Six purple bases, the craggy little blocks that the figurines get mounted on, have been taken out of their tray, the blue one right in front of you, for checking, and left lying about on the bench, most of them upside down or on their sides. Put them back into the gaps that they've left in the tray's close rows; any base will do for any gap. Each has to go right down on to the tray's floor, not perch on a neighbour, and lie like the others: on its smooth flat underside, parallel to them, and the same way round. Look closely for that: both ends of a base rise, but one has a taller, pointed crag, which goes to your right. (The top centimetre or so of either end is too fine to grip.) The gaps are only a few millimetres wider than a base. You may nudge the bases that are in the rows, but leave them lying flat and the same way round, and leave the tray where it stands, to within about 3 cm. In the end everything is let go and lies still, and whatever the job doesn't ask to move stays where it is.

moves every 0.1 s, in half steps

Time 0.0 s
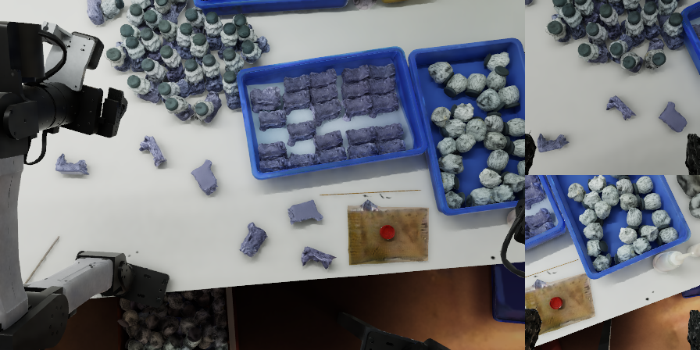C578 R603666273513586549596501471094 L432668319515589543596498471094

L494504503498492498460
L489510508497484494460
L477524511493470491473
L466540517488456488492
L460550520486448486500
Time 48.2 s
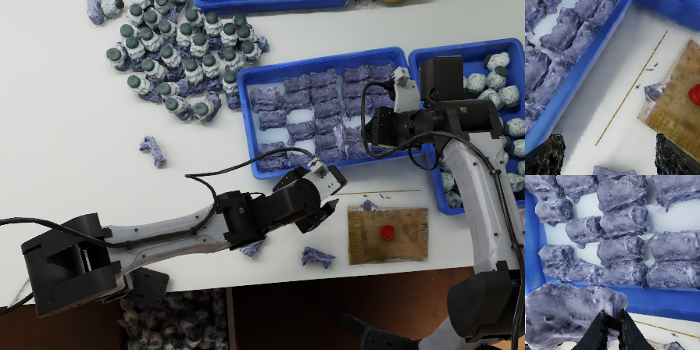C578 R547709317458588521590543502010 L530717291565569533554489417058

R555544547517484447491 L452572460484534575500
R557542548519484447491 L445564457482536573500
R556540555518484445491 L437558454480536574500
R553542559521486449491 L428550452476536572500
R550544566521486451491 L424542450476536572500
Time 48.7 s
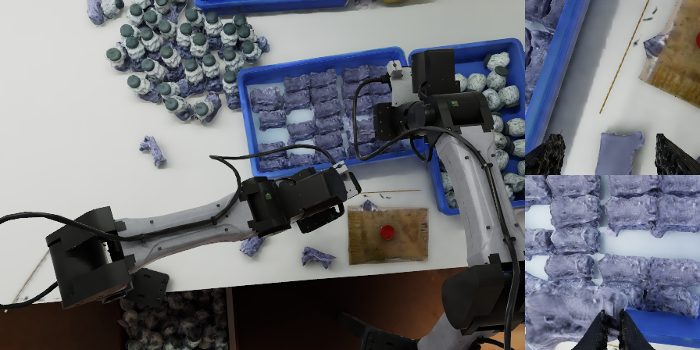C578 R554712323480594528598516515010 L529719288545587520541500409058

R540540551517492463491 L429542458478528558500
R532548542512494472491 L432540459479524551500
R525554533507498479491 L436538463478522548500
R520562525503498481491 L447532467480520543500
R517568518500500484491 L453528470481516537500
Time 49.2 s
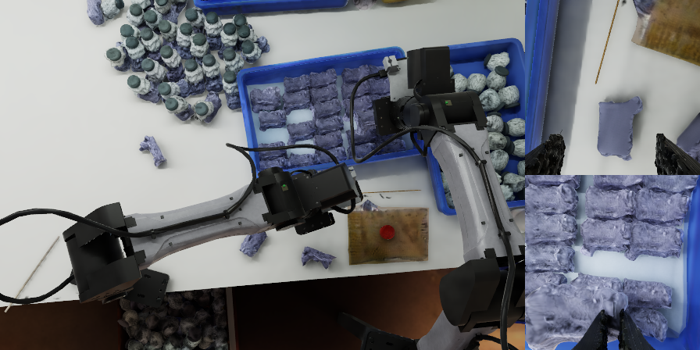C578 R557714328489593535598504520010 L525719286531594512531502405058

R513568508496500488491 L456536472482514533500
R513564504495502491491 L460544475482512531500
R512560500493502491491 L467548478484512529500
R510556503493502491491 L469542480485510524500
R510554503495502493491 L469540480487506522500
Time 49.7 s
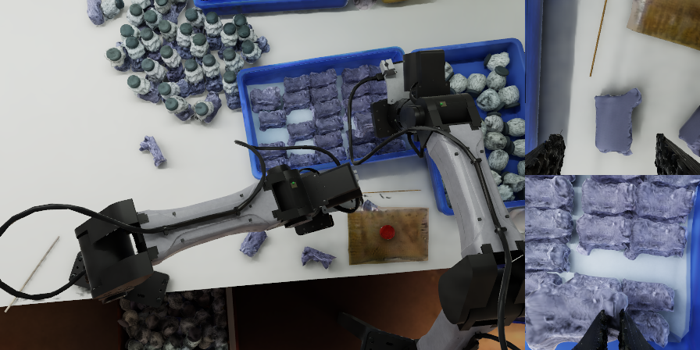C578 R557717328490593534598503521010 L524722285525596509526502404058

R512552502495502493491 L471538482487504520500
R510550503495502493491 L471538482487504520500
R511546505495502493491 L471536482487504520500
R511544505495502493491 L471530482486504518500
R510540503495502493491 L471528482488504518500
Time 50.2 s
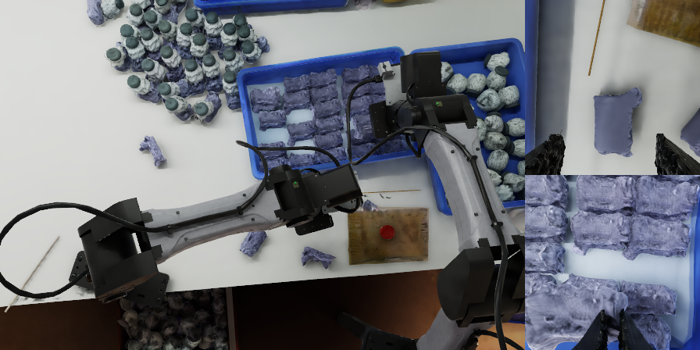C578 R558720328491594533598502521010 L524723285524597508526502403058

R508528501497502494491 L471526482488504516500
R504510501 L471526482488504518500
R503498504 L471524484488504516500
R500496502 L474520488492504513500
L481508493493502509500
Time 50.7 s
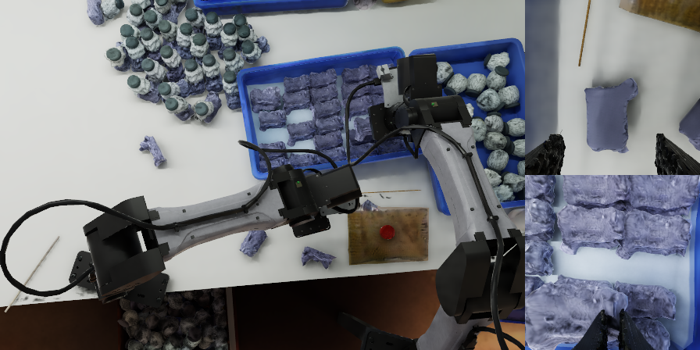C578 R559724328494595532598500520010 L523726283520598504524499403058

L487504496497500507500
R498496498 L492502499
hold
hold
L504498501
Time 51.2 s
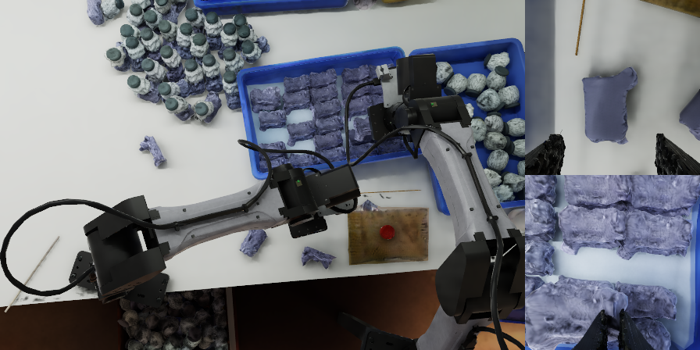C578 R559724328494595532598500520010 L521727282517599503524498403058

L502498502
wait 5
R496506513502504502491 L503508504502502498500
R492512527506506501491 L505516507503504495500
R486526540506508501491 L507532509503504495500
R481538551506508501491 L507546509
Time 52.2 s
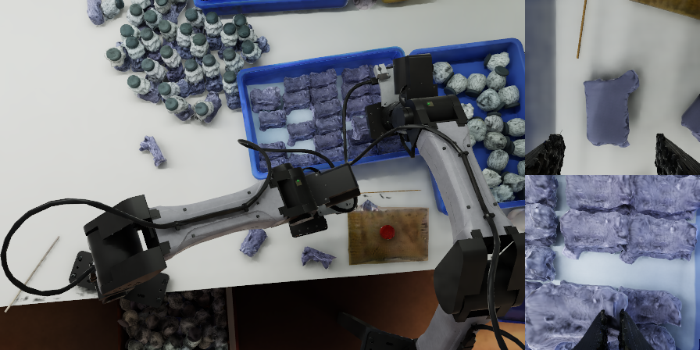C578 R557726330494595532598500519010 L521728283518598503523499403058

R484534547506508501491 L505544507
R493526535506506501491 L507546505
R500514526506504501491 L508540503
R501514522504504499491 L510540503
R503514518 L507532503
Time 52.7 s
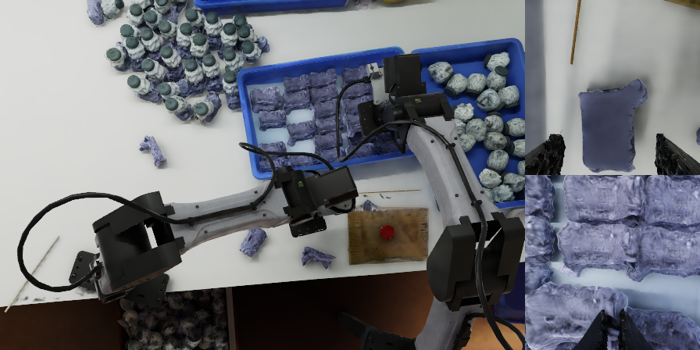C578 R556731332494595532598500518010 L522734283517598503523499403058

R502516516 L506530501
R502514514 L504526501
R502516514 L504530499
R502518514 L502532500500502500500
R502518512 L500532498
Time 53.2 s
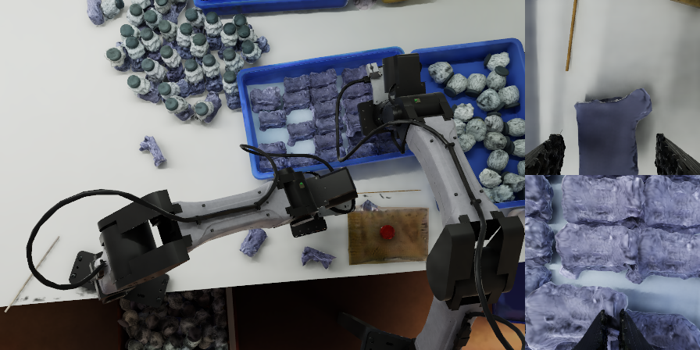C578 R556731333494594532598500518010 L522737284518598503523499403058

R501518510 L498530498500502502500
R501516510 L498522498
R501516510 L498518498
R501516508 L500514498
R501514508 L500512498
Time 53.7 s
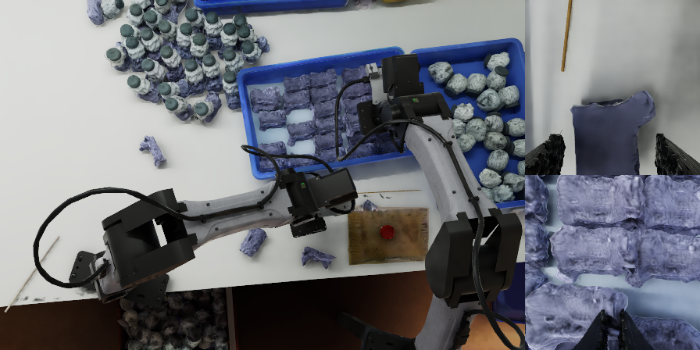C578 R556733333495595532598500517010 L522739284516599502523498403058

R501506506 L498512498
R501500504 L498512498
R501496504 L500508498
hold
hold
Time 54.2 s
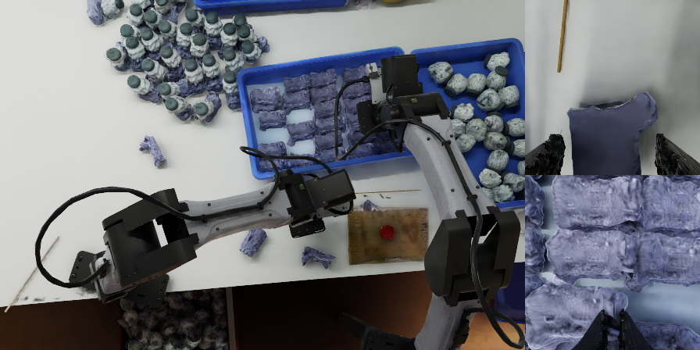C578 R556734334495594533599500517010 L522741283517599502523499403058

hold
hold
hold
R499498508502500502491 L498500500500500500465
R498498514506500501491 L498500500500500500465
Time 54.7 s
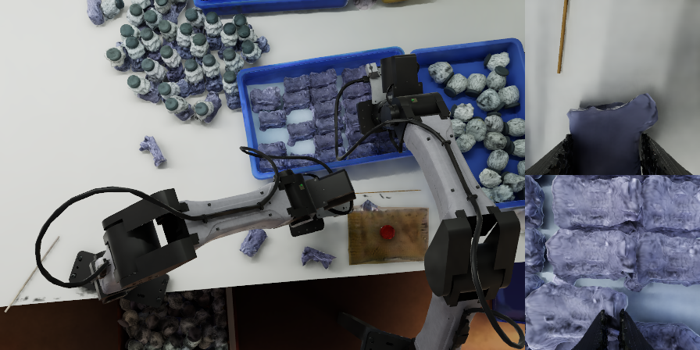C578 R556734334495594533599500517010 L522741283517599502522499403037

R497500519508500501491 L498500500500500500482
R497502521510500503491 L500498500500500500491
R497504519510500503491 L500498500500500500491
R496504517510498503491 L500498500500500500491
R498508512515500504491
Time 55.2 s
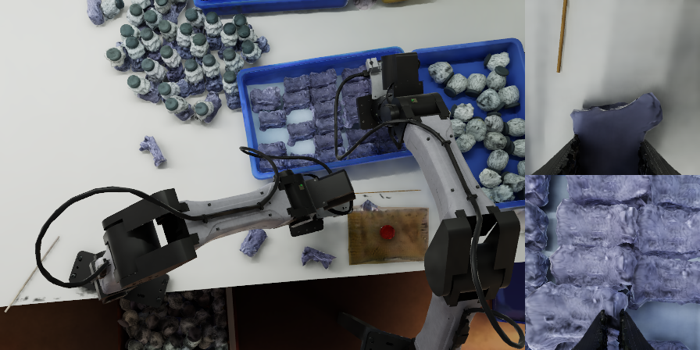C578 R556733338494592539599499517010 L522741283517599502522499403033

R499510510519500505491
R501506508523500507491
R502484512529500508491
R502482512531500508491
R501482510531500508491
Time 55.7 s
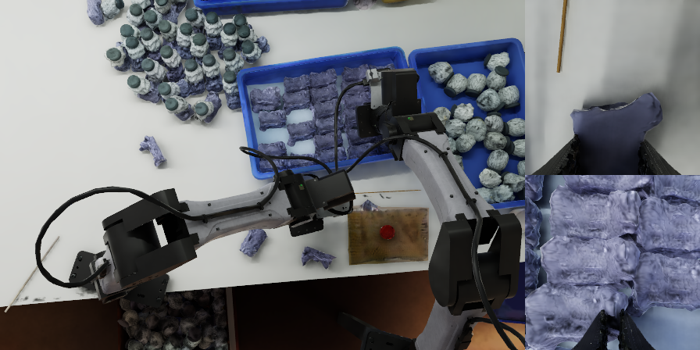C578 R556737337493588548599499516010 L522741283517599502522499403033

R503484504529500508491
R504486497525500507491
R502486500519500505491
R504490497511500505491
R503494493507498503491
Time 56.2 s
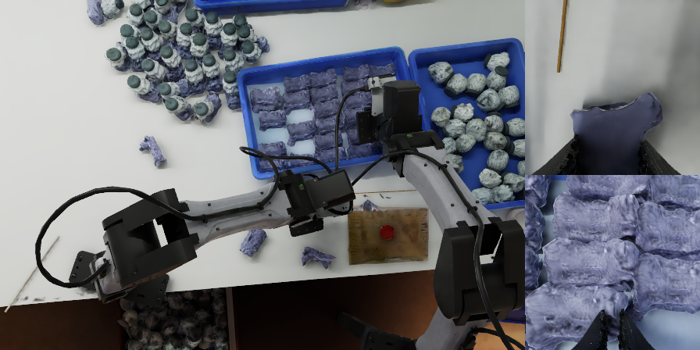C578 R556737337492582556599499516010 L522741283517599502522499403033

R504498487
R506502483501500504491
R505506481
R505506481
R505506481
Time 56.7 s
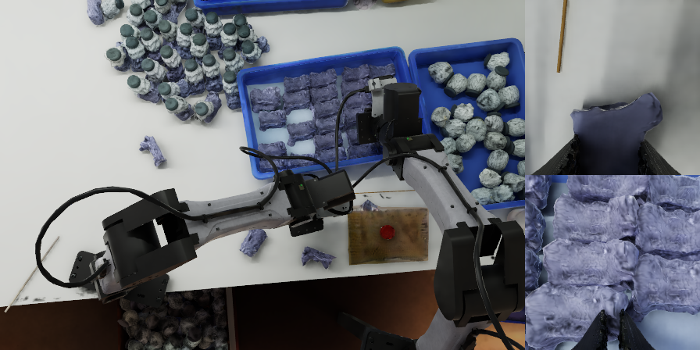C578 R556737337491581558599499516010 L522741283517599502522499403033

R505506481
R507506481
R507506481
R505506481
R505506481
R505506481
R507506481496498501514
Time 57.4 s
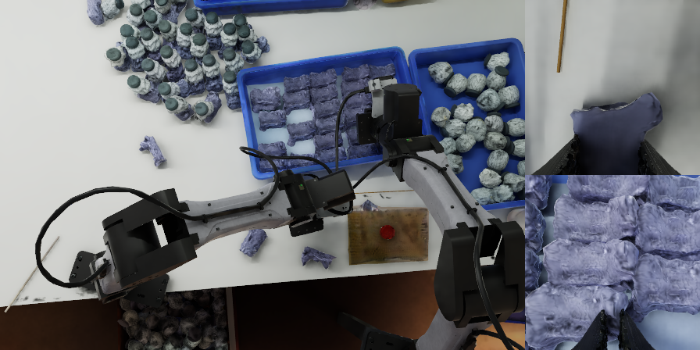C578 R556737337491580559599499516010 L522741283517599502522499403033

R505504481494498501513
R501504482494498501511
R498504484494498501500
R498504486494498501500
R498504488494498501500
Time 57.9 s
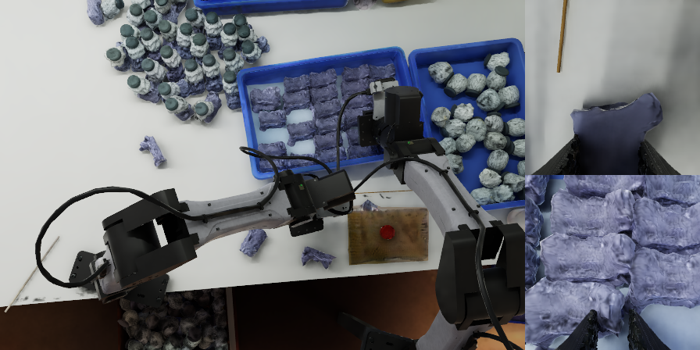C578 R556737336492580559599499515021 L522741283517599502522499403033

R497492494498498500500 L502484502
R495480497500498502500 L502470502
R497450505508498503500 L511430505505500489490
R496420513519498503500 L517394506507498481490
R491404520523500509500 L524380513512494468490
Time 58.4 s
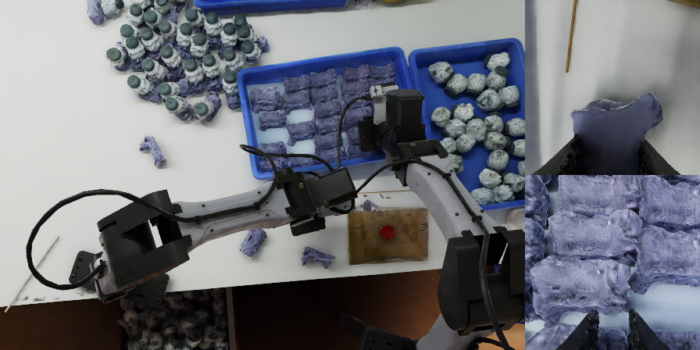C578 R556736332490583555599501516021 L523735284520598504522499403033

R487396524526502514500 L531374520514488458490
R480414513516504528500 L525400521513482452490
R473436498504506540500 L515430518511476450490
R471446484495510549510 L509446519511472448490
R473444478491512554510 L516442526510470442490
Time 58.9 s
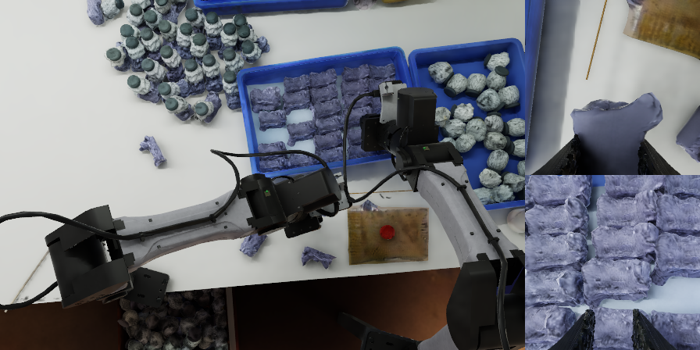C578 R552727328476581554597519514028 L523723284540591511529499404033

R472436474492514556506 L525424533511468434490
R470430476492514556500 L527412537512468430490
R470428474490512556500 L529404536512468428490
R470428474488512556500 L527402537510470428490
R469428470486512555500 L525398537510472426490
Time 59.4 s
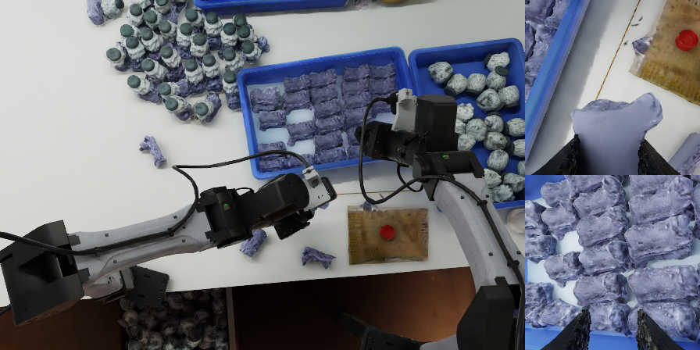C578 R547719319456577546587550501032 L522715286563575521541491409033

R469428468486512555500 L521394537508472426490
R469424466484510555500 L519388536507474424490
R473424465483510553500 L519382536507474422490
R475422467481510553500 L515378534507476422490
R475422463481510553500 L511372533507478420490
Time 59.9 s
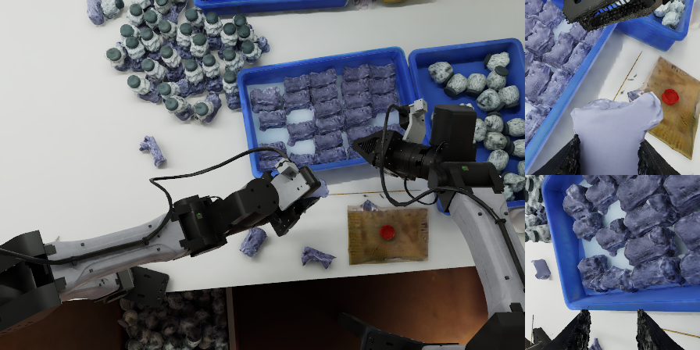C578 R543710310437567538567572484032 L522706289580551531547478415033

R475420463479508551500 L505366532507480418490
R476418461477506552500 L500364528507480418490
R478414461477506552500 L495360525506482416490
R480416458477506552500 L491358523506484416490
R482414456475504552500 L485356522506486414490
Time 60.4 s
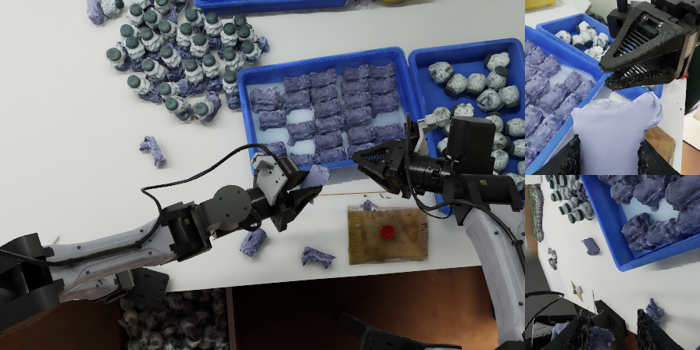C578 R540698300421553531543584466032 L523694292590522538544462419032

R482412456475502550500 L478356519506488414490
R484412458473502550500 L476364516504490415490
R486412456473502550500 L472376514505492419490
R490418461476500546500 L473404512502494431490
R492426471481500539500 L473422510502494443490
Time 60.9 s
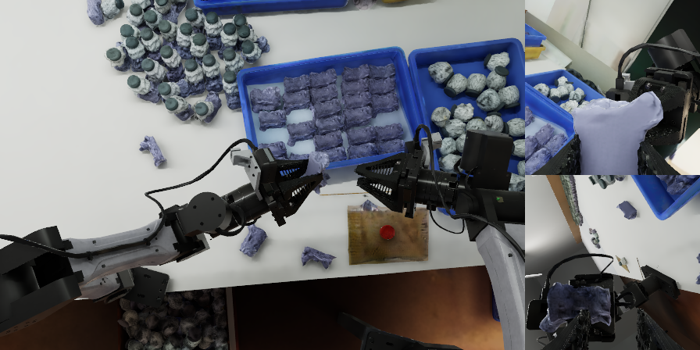C578 R538686292410535525518583448032 L522681294590490542531449420032

R495436480486500532500 L473432508503496451490
R496448488493500523500 L475440506503496461490
R493456495497498519500 L477456505502496471490
R490460499502498516500 L480466505501496478490
R486464500504498514500 L483478506499496482490
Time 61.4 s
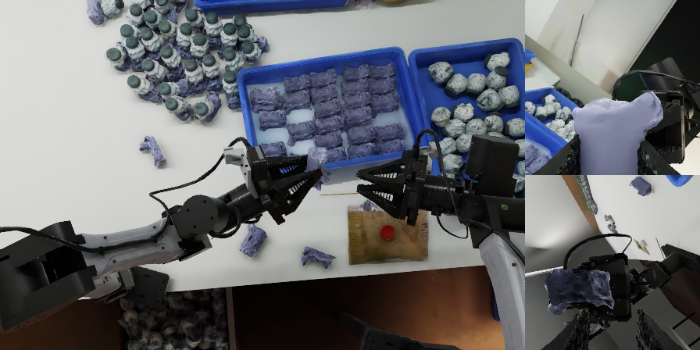C578 R537682289406527523508579439032 L521677294589479542525446420032

R484464502508498511500 L485486508500496486490
R484466504511498508500 L485486506500496486490
R480472505515496504500 L483482506500496486490
R482476505516496502500 L482478505500496486490
R489474508516496502500 L482478505500496486490
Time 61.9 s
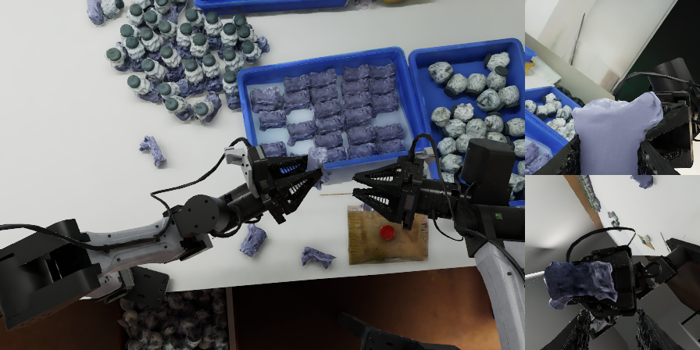C578 R535682287406525522505577436032 L521678295588480542525445420032

R493474511516498502500 L482478505502496486490
R493474511516498502500 L482478505502496486490
R493474511518498501500 L484478504502496486490
R493476511518496501500 L490480503500498488490
R495478509516496502500 L494486501501500492490
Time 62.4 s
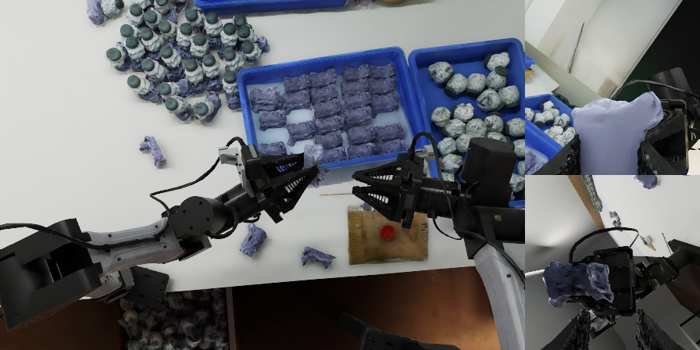C578 R535680288406524523505578438032 L519676295587475543524444420032

R497484507512498500500 L498494500
R497486505508498501500
R499488504506498501500 L502504498
R498490502 L502504498
R500492502 L502504498
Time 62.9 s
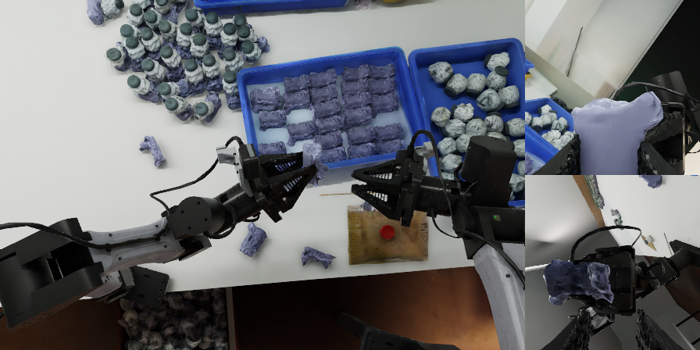C578 R534679288405523523505581441032 L519675295586473544523444420032

R501492504
R500494502
R500496502
hold
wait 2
R493494507500502498500
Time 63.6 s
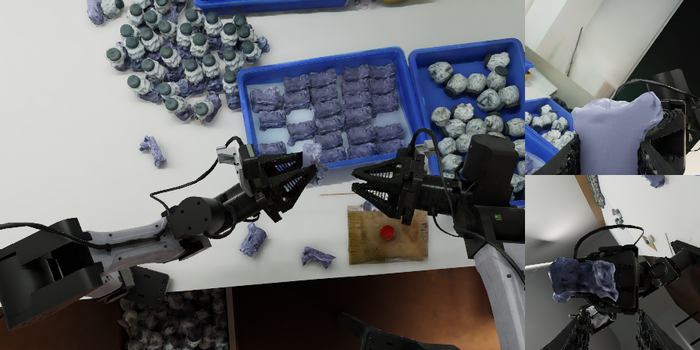C578 R534678288405522523505581442032 L519675295586473544523444420032

R486488512502506498500
R470488516502506498500
R462492519504508497500
R474504518501510496500
R478520519497512496500
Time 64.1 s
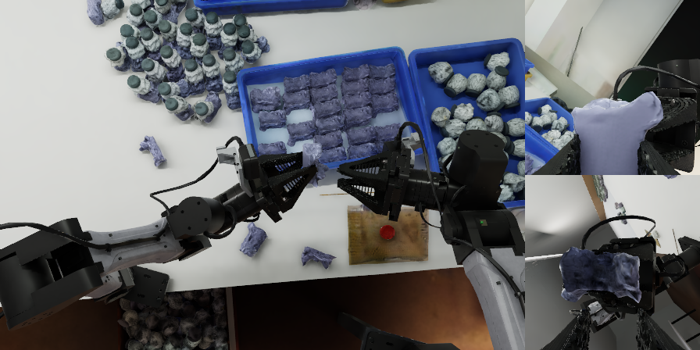C578 R528673289404520521506584445032 L519675295586473544523444420032

R482530519495512495500
R480532515495510495500
R488528514495510495500
R492532515495510495500
R494536515493510495500
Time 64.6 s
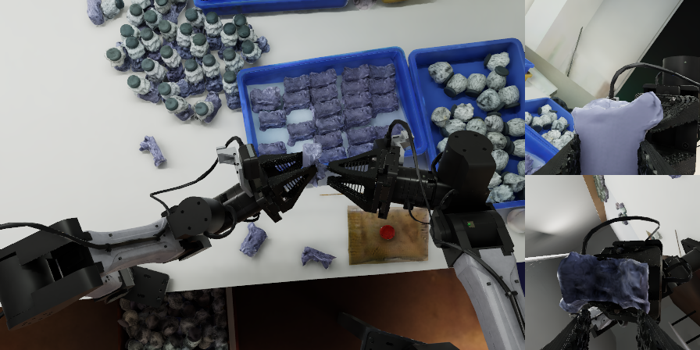C578 R523673290404520521506584446032 L519675295586473544523444420032

R490540512493510495500
R490542512491510495500
R492544511491508495500
R493540511491508495500
R498540512491508495500
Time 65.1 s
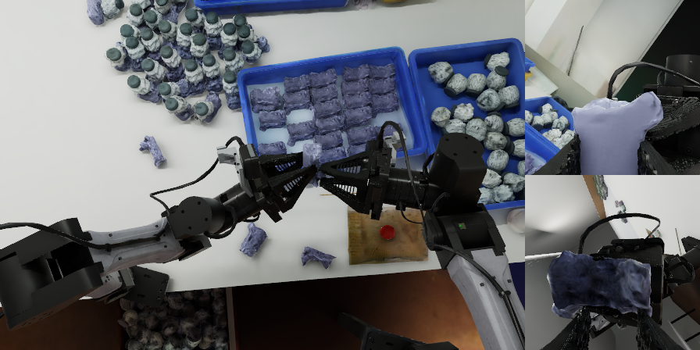C578 R520674289404520520506584446032 L519675295586474544523444421032

R500542512491510493500
R504542514491510493500
R504542514491510493500
R504542514491510493500
R504542514491510493500
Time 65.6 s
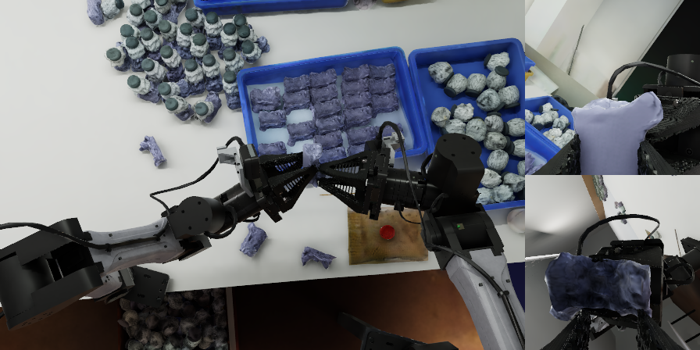C578 R520675290404521521506584445032 L519675295586474544524444421032

R504538512491508495500
R503528510493506497500 L500494500
R501520508493504497500 L500490500
R501516506496502499500 L500486498
R501512504 L499484496503500495490
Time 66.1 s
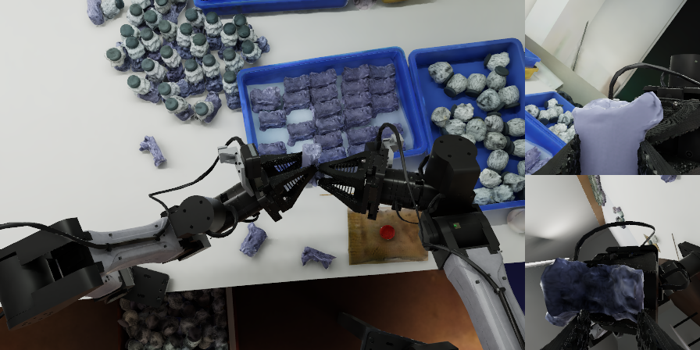C578 R520677290405522522506583444032 L519677296586477545526443422032

R500510502 L499482496503500493490
R502508502 L498480498503500493490
R502508500 L499480496503502493490
R502508500 L499480496503502493490
R502506500 L499480496503502493490
R502506500 L499480496503502493490
R500506500 L499480496503502493490
R502506500 L499480496503502493490
R502506500498502498468 L499482496503502493490
R500506500498502498468 L499482496503502493490
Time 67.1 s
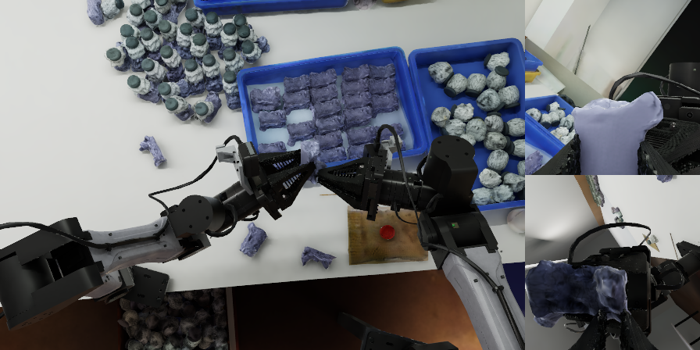C578 R520679290405523522506581442006 L518676297585476547527443422032

R501498504500502500489 L503488492
R503490508 L507492489502506500490
R501490508 L507494489502506500490
R501490506 L507494489502506500490
R501490506 L505494489
R501490506 L505494489
R501490506 L505494489
R501490506 L505494489
R501490506 L505494491
R501490506 L505494491
R501490506 L505494491
R501490506 L505494491
R508490503 L505494491
R514488500 L505494491
R520486495 L505494491
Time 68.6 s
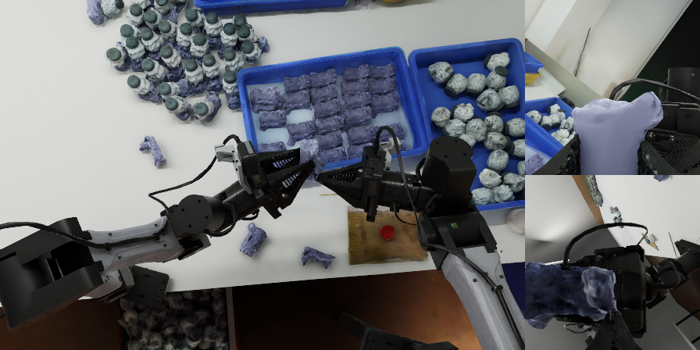C578 R520680290405523521506580441000 L518676297585475547527443422033

R523484491 L505494491
R527482490 L503496492
R523482493 L501496494
R526480496504502497535 L498496498
R528478498506504497535 L496496503
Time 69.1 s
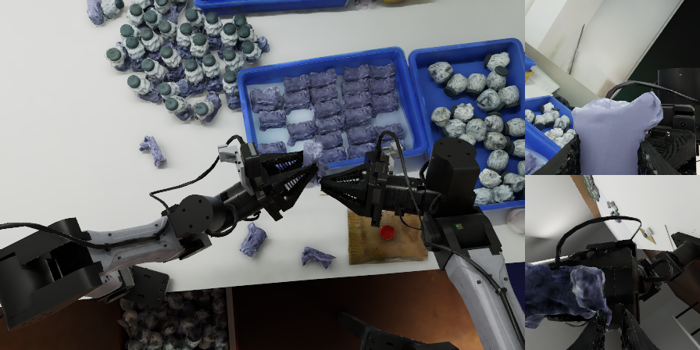C578 R522681287404523517507578438023 L519675296586474544524444421033

R531472502510506499522 L496500503
R530466512514508498500 L498512500
R528466510514508498500 L496512501
R516462502514502500500 L495518509496494503490
R503456492515496504500 L492536531491486509490
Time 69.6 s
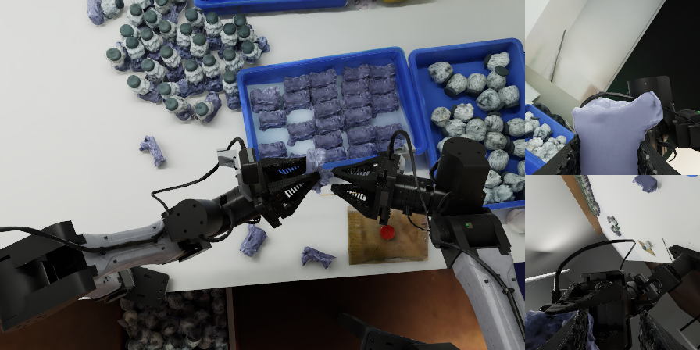C578 R526683290407527524506578437035 L519669292587467537515447417033

R498452488515492506500 L495544535490484512490
R498450486515492506500 L495546533490484514490
R498450486515492508500 L496544529490486514490
R498454486513492508500 L497544525492488513490
R498462484511492507500 L501540518493492511490
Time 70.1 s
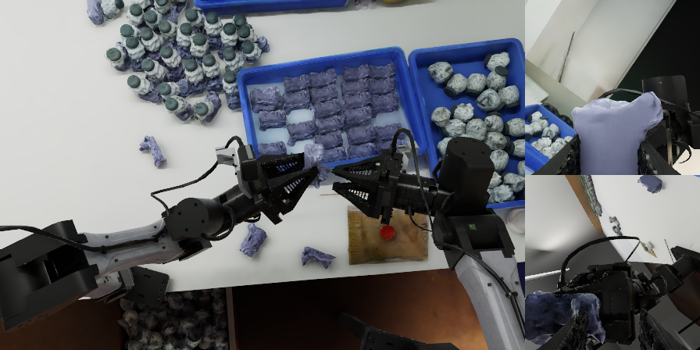C578 R527680289407526525506580440035 L519672294586470542520445419033

R496472486507492505500 L501532510495496509490
R497484490505494503500 L501518504497498507490
R499496494
R499504496
R500504498 L497494496
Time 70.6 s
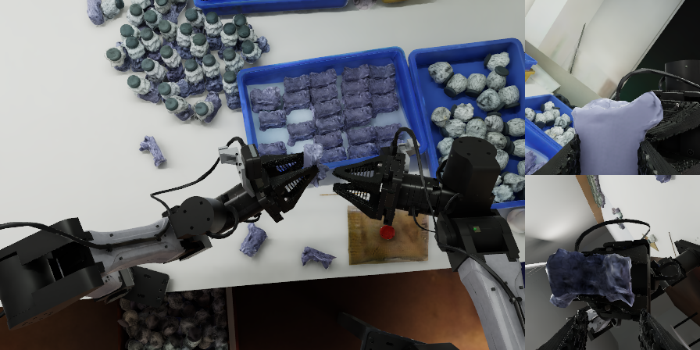C578 R526676288405523523506582443035 L519676296586475544524444421033

R500504500 L497492496
R500504500 L497490496
R500504500 L498490498
L498490498
L498490498
L498490498
L498490498
L500494498
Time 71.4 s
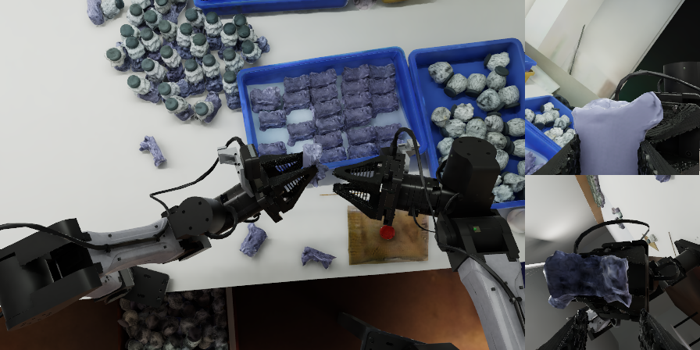C578 R526676288405523523506582443035 L519675295586475544524444421033

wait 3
R497506505500504498500
R493510509499506496500
R488516514499510496500
R484520518499514494500
R484518514499512496500
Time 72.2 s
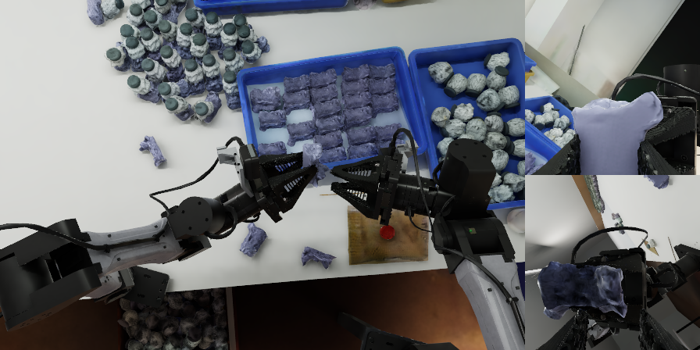C578 R526678289406524525505581442035 L519675295586474544524444421033

R484512514501508496500
R484506514504506497500
R482508513
R479510511
R479514511
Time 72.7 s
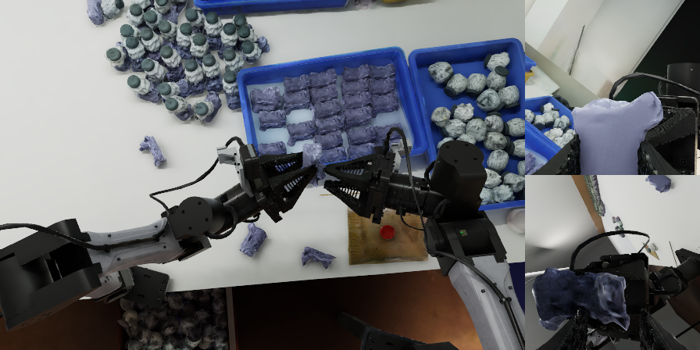C578 R523678290407525527506582443035 L519675295586474544524444421033

R483514510
R485514510
R490514512
R493516511
R493516509
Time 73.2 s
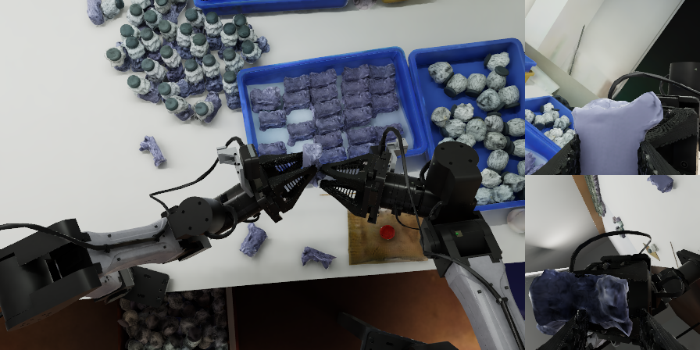C578 R521678290407525527505582444035 L519675295586474544524444421033

R493516509
R495516509
R495514509
R497512508
R499510506
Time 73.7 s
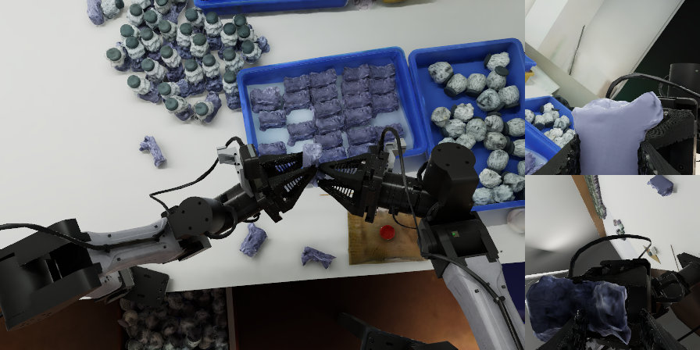C578 R521679291408525529505582443035 L519675295586474544524444421033

R499510504
R500506500
hold
hold
hold
hold
